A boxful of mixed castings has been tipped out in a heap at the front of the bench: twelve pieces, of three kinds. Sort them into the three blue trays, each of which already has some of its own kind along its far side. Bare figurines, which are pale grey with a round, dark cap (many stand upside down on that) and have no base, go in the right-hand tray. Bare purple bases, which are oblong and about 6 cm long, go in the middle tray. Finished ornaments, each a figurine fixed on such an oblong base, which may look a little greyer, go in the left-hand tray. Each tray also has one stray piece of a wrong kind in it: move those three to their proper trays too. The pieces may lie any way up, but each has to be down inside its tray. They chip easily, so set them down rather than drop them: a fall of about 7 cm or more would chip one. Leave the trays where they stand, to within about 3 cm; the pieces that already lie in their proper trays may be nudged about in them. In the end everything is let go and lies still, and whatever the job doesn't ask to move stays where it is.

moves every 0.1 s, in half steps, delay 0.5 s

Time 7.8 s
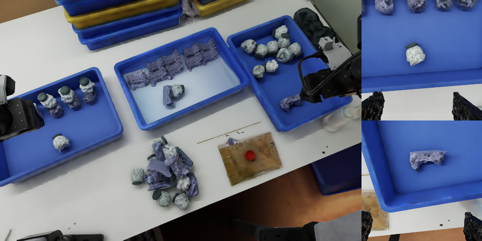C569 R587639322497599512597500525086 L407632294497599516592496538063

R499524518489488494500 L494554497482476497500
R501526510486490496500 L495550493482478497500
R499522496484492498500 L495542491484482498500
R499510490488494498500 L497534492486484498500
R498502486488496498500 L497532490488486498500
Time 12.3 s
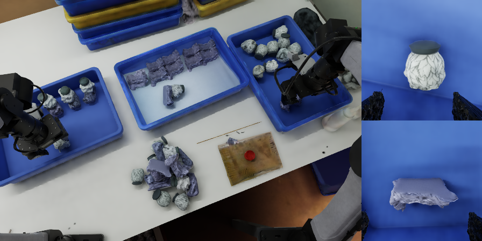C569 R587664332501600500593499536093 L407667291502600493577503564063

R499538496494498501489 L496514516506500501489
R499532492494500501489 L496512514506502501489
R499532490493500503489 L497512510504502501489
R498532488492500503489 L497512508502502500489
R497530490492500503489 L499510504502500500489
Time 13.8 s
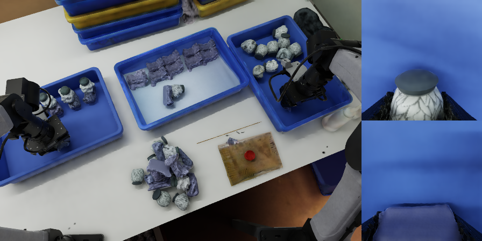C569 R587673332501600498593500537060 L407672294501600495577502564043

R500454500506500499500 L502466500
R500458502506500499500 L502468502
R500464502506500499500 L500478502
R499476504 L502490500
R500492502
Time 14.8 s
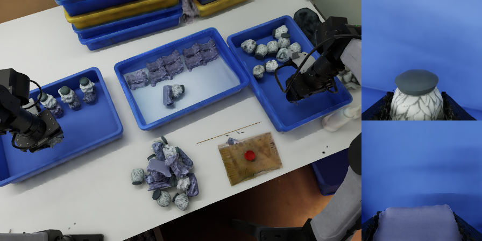C569 R587663332501600499593500537060 L407663294501600496577502563043

R500506500 L502504502
R500506500
R500506500
R500506500
R500504500
R500504500
R500504500
R500504500
R500504500
R500504500
R500476500500498500500 L500476502500502500500
R500448500502496500500 L500450502500506500500
R471414508502494502500 L514414488500514500500
R444390512504492503500 L531390468498520500500
R418414511500492502500 L553416439494520499500
R403458500494494501500 L566448422494520499500
R404496492488498502500 L571484413490516499500
R434516493486502502500 L551504422488510498500
R439516501488504500500 L551512428488506500500
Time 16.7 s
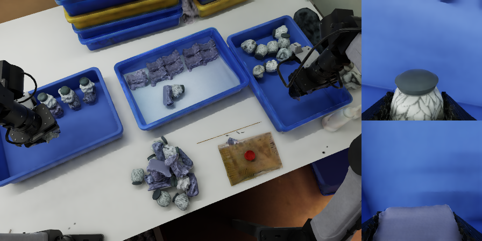C569 R586652336501600504592498539060 L407655296500600499580501560043

R432508509492504501500 L552514433492504501500
R421502515496502501500 L563516426494506501500
R432506509 L549510438
R430508506496500501500 L544510444498502500500
R430510508498502502500 L547512442498502500500
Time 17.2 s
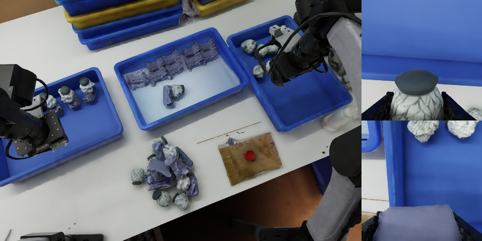C569 R568645338500600505589498545060 L418648288500600499587500549043

R419508515504502503500 L558518433496504499500
R434510509 L546512448
R430510510506502503500 L545512450498500500500
R427510518507502505500 L548514448500500500500
R417512527511502506500 L557518437500504500500
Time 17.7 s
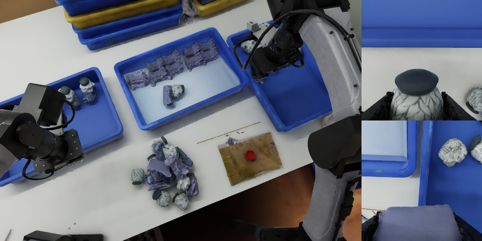C569 R553643342499600507588498547060 L430651276500600497591501541043

R429512528511502506500 L543514452
R438538522505500505500 L543516456500496500500
R448560525502500502500 L549520452500498500500
R445580529 L559526442500502500500
R460576525 L541522455
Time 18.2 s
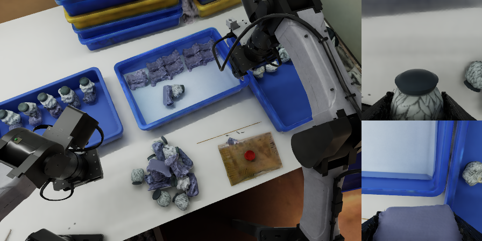C569 R539642344496599513587497549060 L443653266499600496595502531043

R471586518494500499500 L527536467500494500500
R484592516492498497500 L522554475500496500500
R492608515490498497500 L525572469498502500500
R494596511490498497500 L521558477
R495596509489498494500 L514560490
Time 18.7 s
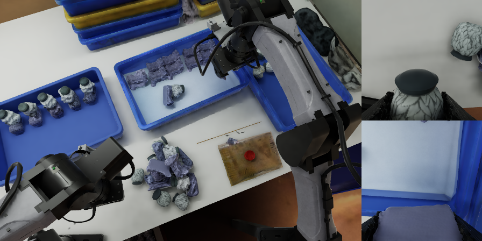C569 R528649345495599514586498551060 L454656257499600497597502522043

R494594511487498494500 L508566499502496498500
R494586511489498494500 L501568496
R495574509490498497500 L501558496
R498544502494498497500 L504534503
R495520505 L504518503
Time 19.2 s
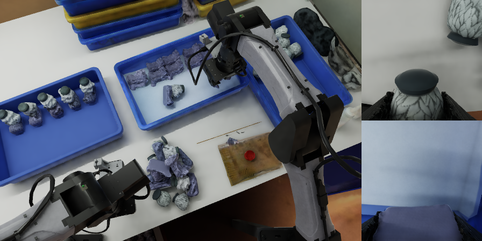C569 R527661346497600508586498552060 L458665252498600496598502521043

R495510507500498500529 L498512498500498500516
R495510507500498500529 L493510495500498502516
R497512504500498500518 L489510492497498504511
R501522496 L487510490
R501496494496498501500 L489484492497504504500
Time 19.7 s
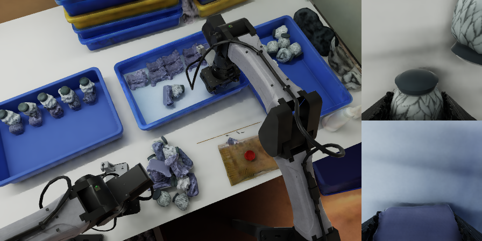C569 R527674346500600501586500552060 L459674253500600497598501521043

R501468494499498506500 L493456495497510504500
R499416494506498515500 L495412495500520502500
R499370494513498524500 L500372500500528500500
R493338465508500527494 L514360514500536500529
R497350467509500523494 L501404504497528506529
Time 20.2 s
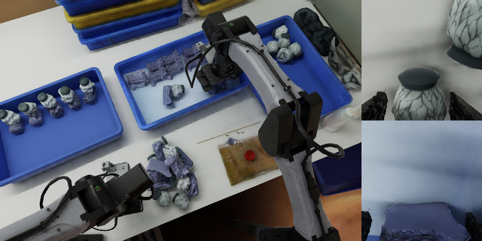C569 R526672348499600504585499552087 L459675253500600497598500521058

R500354441501500520489 L505418509493530509516
R499400419494500517489 L510446516490530515500
R500430399488500514489 L531450535492530511500
R497438395490502515490 L542460542495530505500
R489436436501502518493 L524472530495522505500
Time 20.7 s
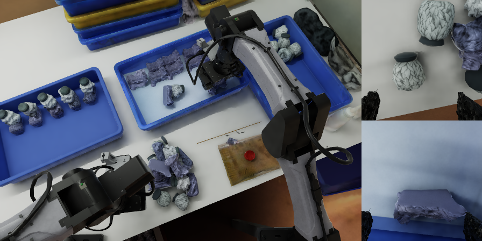C569 R525659345491599506584504553082 L464655257505600501599495509086

R480434443509502521500 L526472532497522504500
R476438440511504524500 L533470537497522504500
R479440422509504523500 L546468549497524504500
R478440444511504522500 L533474539497520504500
R477438446513504524500 L520478529497518504500
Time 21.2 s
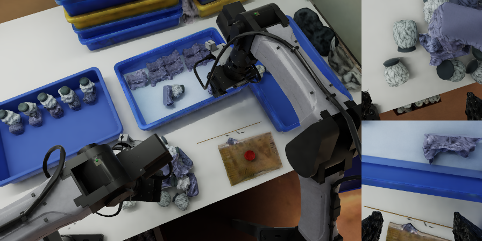C569 R529650328489599495584512553064 L472649264500600498600500493086

R480446445511504524500 L509480520495514505500
R483452437509504521500 L511480522495512503500
R480450445509504521500 L509484520497512504500
R479454461511504520500 L502486512495510503500
R482458469510506518500 L497488506495508503500
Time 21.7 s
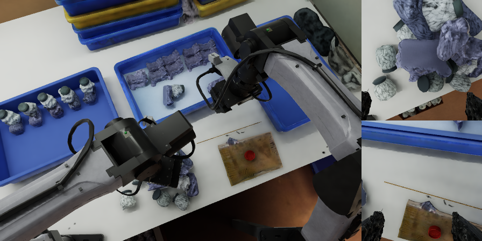C569 R527645315482598496583517553064 L481645272499600499598500482086

R486464472508504517500 L493488503497504504500
R486466474508504515500 L492490501
R485466476508504515500 L492490501
R485464478508504515500 L494490501
R487464480508504515500 L494490501
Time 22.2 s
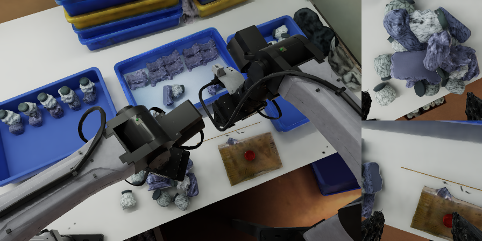C569 R527641305477597496582521553064 L484644276499600498597501476086

R487466478508504515500 L494492501
R487468480508502515500 L494496501
R486470484508502515500 L496500501
R487470490508502513500
R489472494506504513500
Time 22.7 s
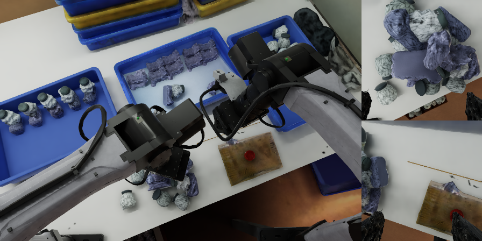C569 R526640301475597496582523552064 L484643275498600498597501476086

R489472494506502513500
R489472494506502513500
R489472494509502511500
R490476497507502511500
R492484499505502507500
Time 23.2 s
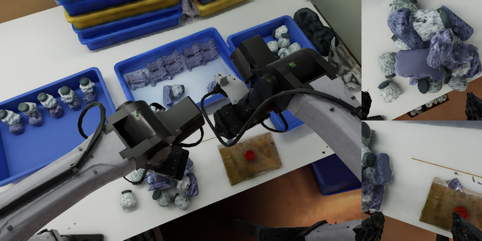C569 R526639299474597496582524552064 L483643276497600497597502475086

R496496501
R498504502
hold
hold
hold
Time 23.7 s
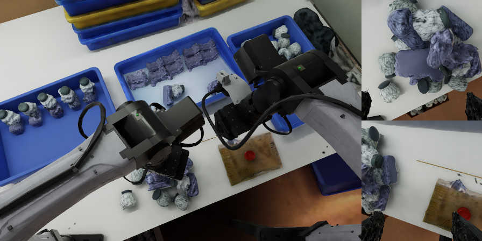C569 R525635298469595499581526552064 L483642276497600497597502475086

R518502513 L512506500504516503500
R537502525 L522512499509530507500
R557500538 L528516500511540510500
R574502551 L532518501512544512500
R568500548 L530514504515540510500
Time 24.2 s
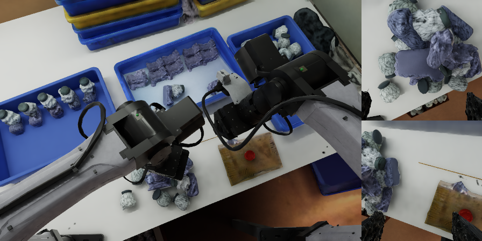C569 R525636298469595500581527552064 L483642276497600497597502475086

R559502543496492497500 L531514508517542510500
R554504534494490497500 L535514509519546511500
R538504519492490499500 L541518510521552511500
R523506507492492499500 L541522510521554511500
R510506497492492499500 L534536515519544509500
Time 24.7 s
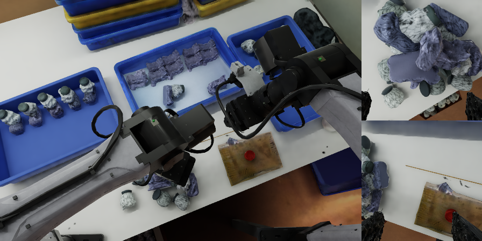C569 R533635304468595503583526550064 L486645275492600500591507460086

R505504497492494499500 L530548518515534506500
R505504497492496499500 L517556521512520504500
R506504499492496499500 L506564517508514503500
R506504499494498499500 L502564514506508503500
R506504499 L502560514506506501500
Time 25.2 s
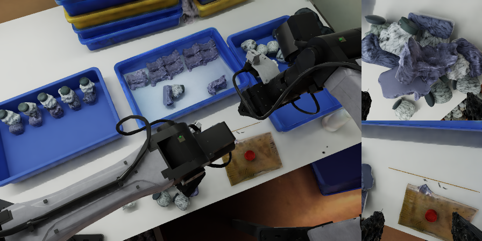C569 R540635310468595503582526552064 L492648275486598511573518435086

R504502499 L504544513506504501494
L501530510506502501494
L501518508506502499489
L497516506506502501489
L495514505504500503489
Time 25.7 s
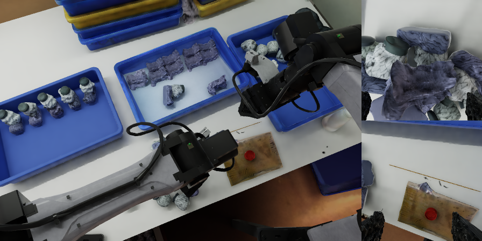C569 R541635310468595500581527553064 L494656277485598515567521429086

L495512505504500503489
L495510503504500501489
L498510502502500500489
L496490501502500502494
L494474499502500502494
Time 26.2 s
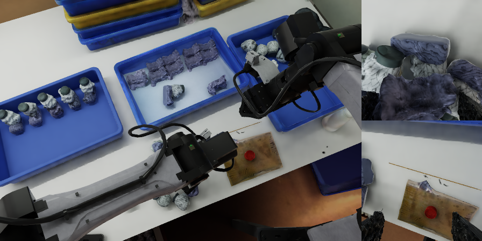C569 R541636310469595499581527552064 L495660278486598516567521429071

L496462501502500502494
L498460502502500500504
L498454502
L496456499
L494454497
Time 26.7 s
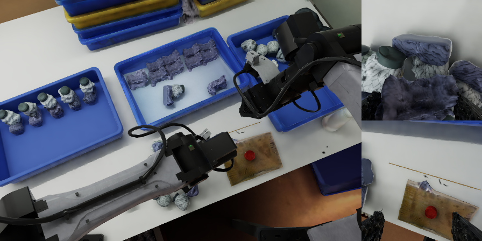C569 R541636310469595499581527552064 L495660278486598517567522429066

L494452497
L494454497
L494454497
L494454497
L494458497
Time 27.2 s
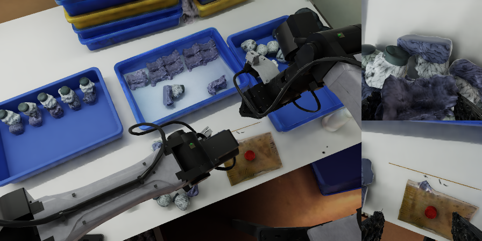C569 R541636310469595499581527552064 L495656279486597518567522429066

L492464497
L492468497
L494472497
L496472497
L496472497
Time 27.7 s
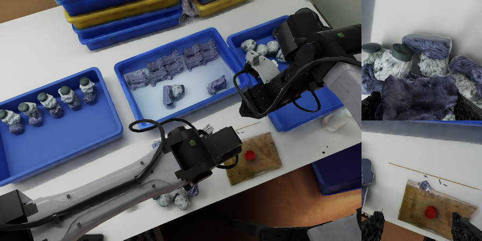C569 R541636310469595499581527552064 L495653279486597517567522429066

L496474497
L496480497
L498484498
L500488500
L502492500
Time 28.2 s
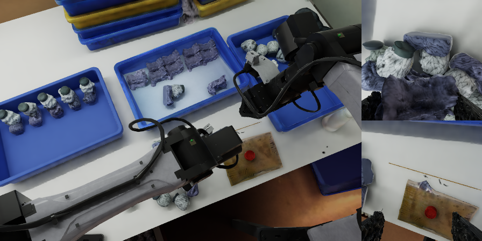C569 R541636310469595499581527552064 L495651279485597517566523429066

hold
hold
hold
L502474502500504500500
L499446506500508500500
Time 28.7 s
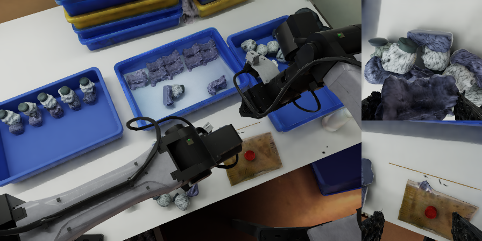C569 R541636310469595499581527552064 L494649279486597518567523429066

L488440531500510500500
L470454552497512504500
L455472564497512508500
L453492572495516507500
L459512573495518507500
L465526576495520507500
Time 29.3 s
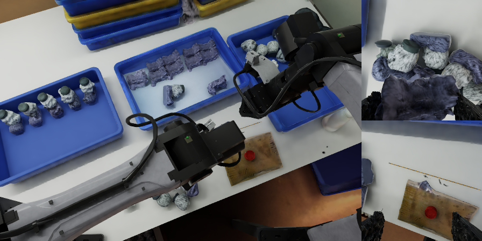C569 R541636310469595499581527552064 L496641280489597520565522427066

L480530558495518505500
L489536565495518503500
L492542574496518501500
L487546589494518501500
L493544576494514499500
